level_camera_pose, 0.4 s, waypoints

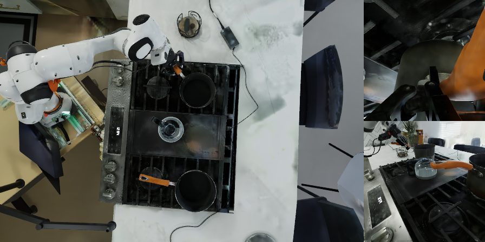R -15 1312 286, 41 81 -42, 70 1 71, 27. Camera 1469, 0 100 4, 100 0 0
R496828322541581458570501571027

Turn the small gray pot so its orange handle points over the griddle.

R496820321544578456571500571000
